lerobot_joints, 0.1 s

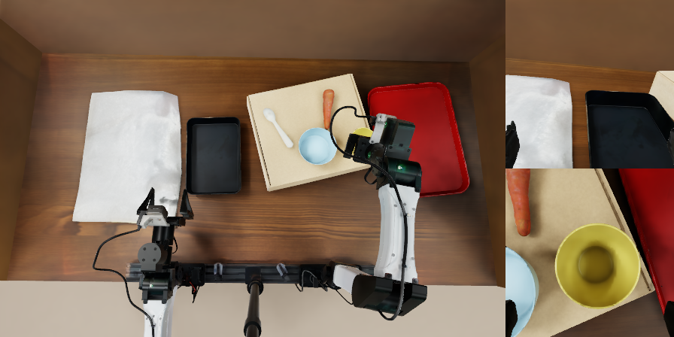R joints -11 90 83 -54 0 0, 380 -320 221, 47 -8 -88, -18 -98 -1, 95. L joints 2 1 1 -5 2 -6, 243 242 184, 100 -4 -8, -3 -99 12, 95. Camera 154 0 1056, 18 0 -98, 1 -100 0
{"right_j1.pos": -11.0, "right_j2.pos": 89.7, "right_j3.pos": 83.0, "right_j4.pos": -54.1, "right_j5.pos": 0.5, "right_j6.pos": -0.3, "right_grip.pos": 100, "left_j1.pos": 2.0, "left_j2.pos": 0.7, "left_j3.pos": 0.7, "left_j4.pos": -4.9, "left_j5.pos": 2.3, "left_j6.pos": -5.6, "left_grip.pos": 100}

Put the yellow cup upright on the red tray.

{"right_j1.pos": -11.1, "right_j2.pos": 90.1, "right_j3.pos": 83.8, "right_j4.pos": -54.1, "right_j5.pos": 1.0, "right_j6.pos": -0.2, "right_grip.pos": 100, "left_j1.pos": 2.0, "left_j2.pos": 0.7, "left_j3.pos": 0.7, "left_j4.pos": -4.9, "left_j5.pos": 2.3, "left_j6.pos": -5.6, "left_grip.pos": 100}
